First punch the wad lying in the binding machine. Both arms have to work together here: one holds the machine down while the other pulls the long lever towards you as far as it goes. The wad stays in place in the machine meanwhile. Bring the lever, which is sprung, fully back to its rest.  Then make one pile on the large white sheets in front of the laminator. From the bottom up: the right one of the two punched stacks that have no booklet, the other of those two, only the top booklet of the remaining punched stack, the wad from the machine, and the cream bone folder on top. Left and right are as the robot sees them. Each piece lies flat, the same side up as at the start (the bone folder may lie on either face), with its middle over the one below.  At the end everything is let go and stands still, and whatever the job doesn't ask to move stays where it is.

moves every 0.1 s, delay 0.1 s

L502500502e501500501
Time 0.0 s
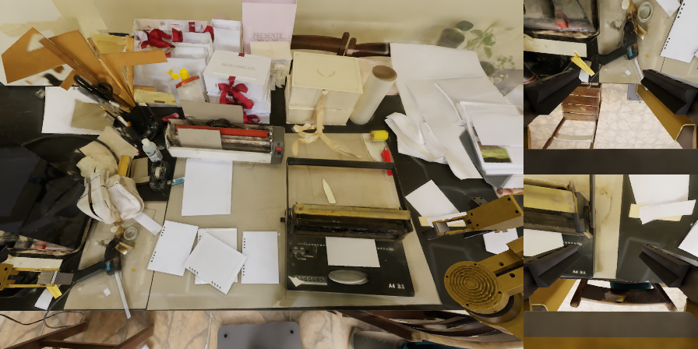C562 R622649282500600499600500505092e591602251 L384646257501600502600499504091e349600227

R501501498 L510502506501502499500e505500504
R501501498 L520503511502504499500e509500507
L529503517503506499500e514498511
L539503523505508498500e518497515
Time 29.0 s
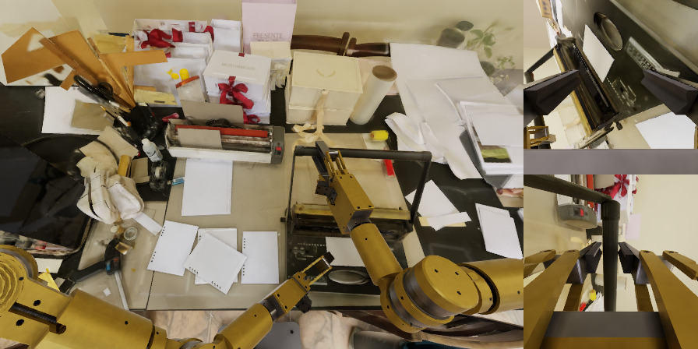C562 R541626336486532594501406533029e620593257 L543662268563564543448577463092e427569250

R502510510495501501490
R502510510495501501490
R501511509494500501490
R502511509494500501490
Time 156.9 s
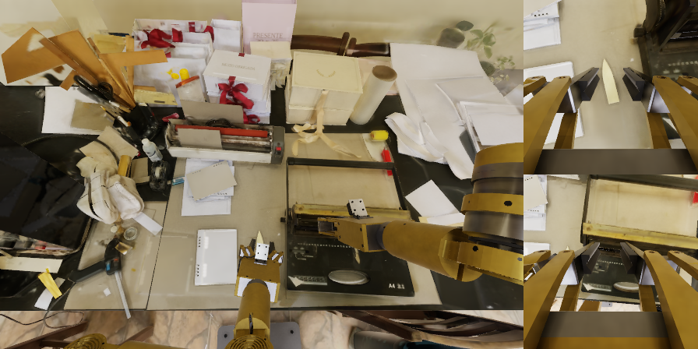C562 R546637289496593538600501508035e609578262 L505669282508585552599499485040e434613224

hold
L500500499500500500495
L500500499500500500495
L500500499500500500494
L500500499500500500494e495493510
L500500499500500500494e495493511
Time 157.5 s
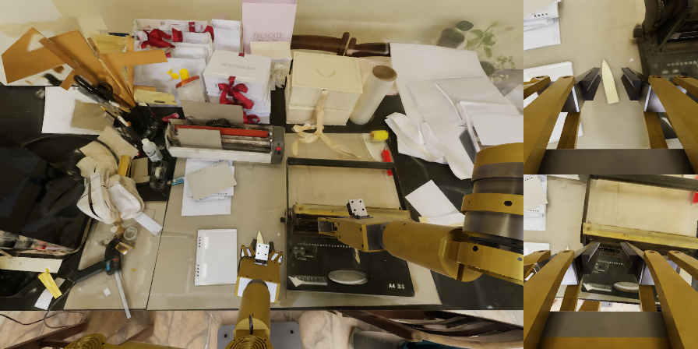C562 R546637289496593538600501508035e609578262 L505669281509585552599499485034e434613224

L498498504501500500494
L500500499500500500494
L500501498499500500494
L500501499499500500494
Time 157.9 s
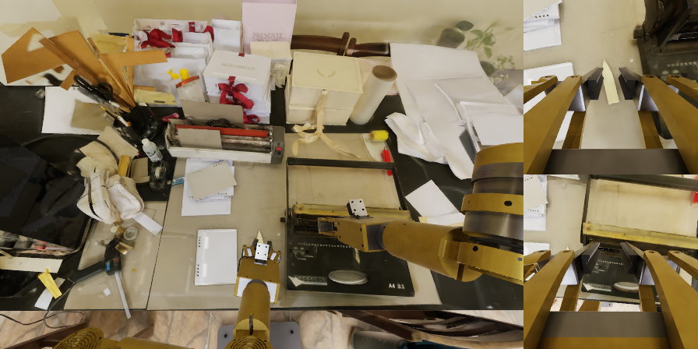C562 R546637289496593538600501508035e609578262 L505669282509585552599499485025e434611226

L500500500500500500494
L500500500500500500494
L500500500500500500494
L500500500500500500494
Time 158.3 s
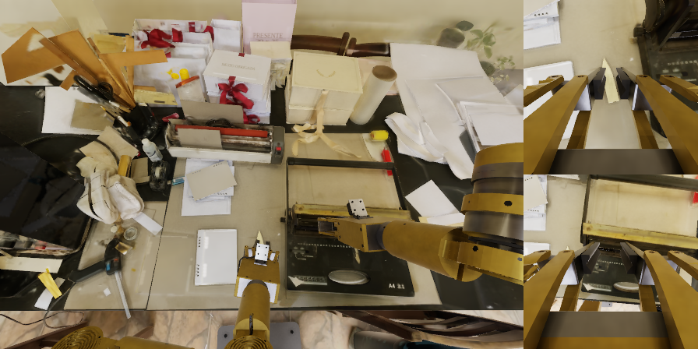C562 R546637289496593538600501508035e609578262 L505669281509585552599499485016e433611227

L500500500500500500495
L500500500500500500495
L500500500500500500495
L500500500500500500495
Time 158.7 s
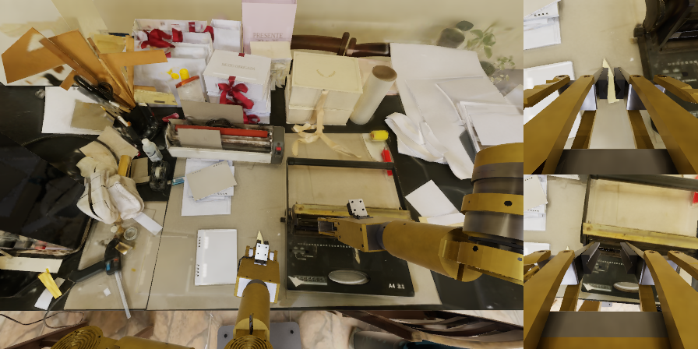C562 R546637289496593538600501508035e609578262 L505669282509585552599499485006e433611227

hold
hold
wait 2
L500495499
L500490498
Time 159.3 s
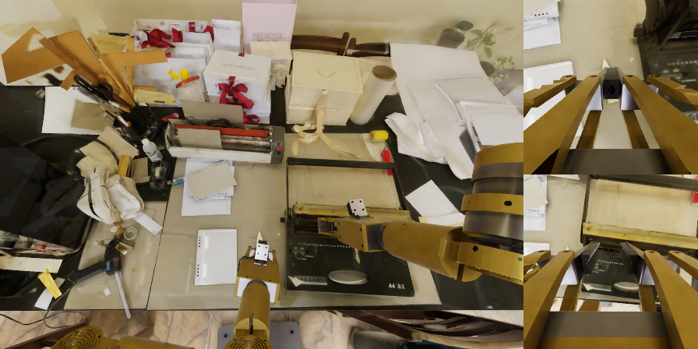C562 R546637289496593538600501508035e609578262 L505669282509585552599499485000e433610227

L500483498
L500477497e502485512
L501475497e502482515
L500473500
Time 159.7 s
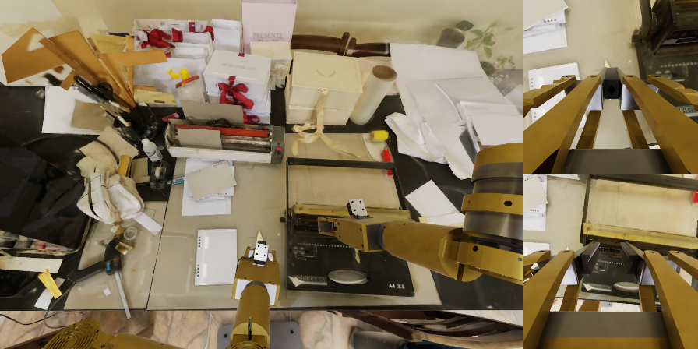C562 R546637289496593538600501508035e609578262 L504662280509585551599499485000e434607230

L500484500
L502494500
L501499500
hold
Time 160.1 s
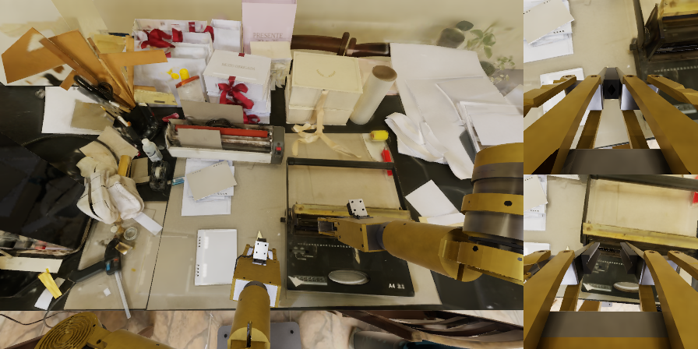C562 R546637289496593538600501508035e609578262 L503657280508585552599500485000e435604232

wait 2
L500506500500500500540
L500512501500500500540
L499515501500500500532
L499515501500500500512e492499505
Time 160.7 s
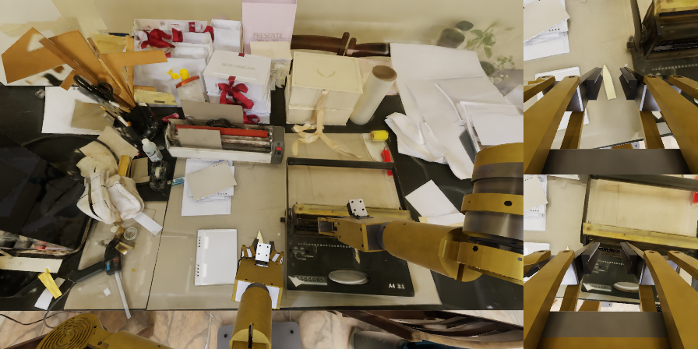C562 R546637289496593538600501508035e609578262 L505659280510585552599499484034e434605232

L498513502e492497507
L497509505
L499510502
L500510501
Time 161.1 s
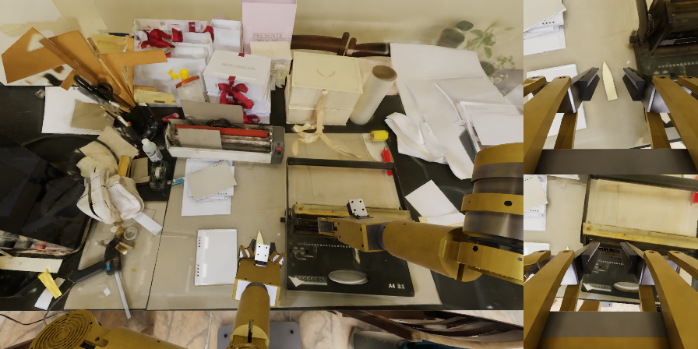C562 R546637289496593538600501508035e609578262 L505664280510585552599499484040e432605233

L499509501e496497505
L499508501e496495506
L498505503
L499505501
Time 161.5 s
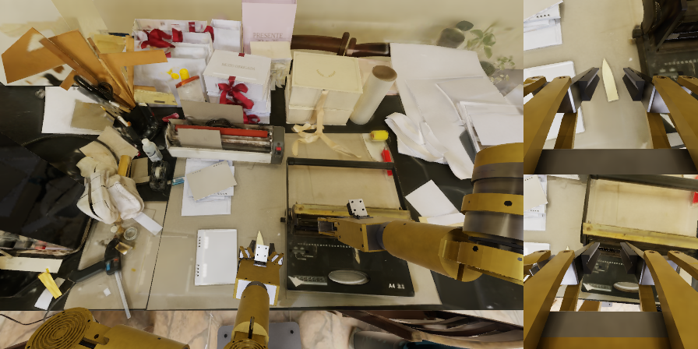C562 R546637289496593538600501508035e609578262 L505668281509585552599499484040e431605234

L500505501
L500505501
L499505501e497496505
L499505500e497494506
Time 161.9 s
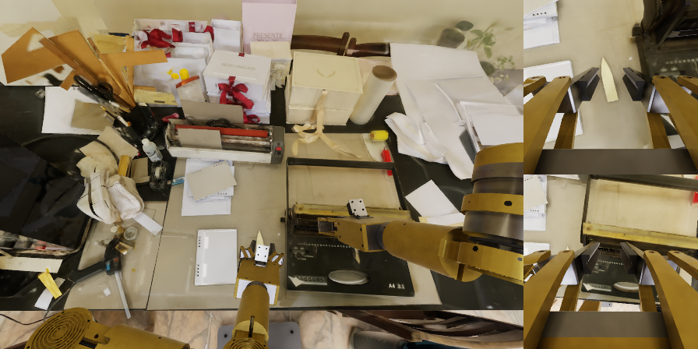C562 R546637289496593538600501508035e609578262 L505670281509585552599499484040e431605234

L499502503
L500503501
L500503501
L499502501
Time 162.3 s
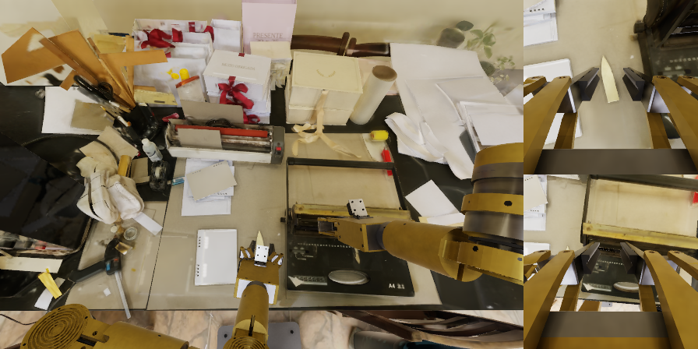C562 R546637289496593538600501508035e609578262 L505671281509585552599499484040e430603235

L499502500
L500503500e499495504
L500503500e499494505
L499501503
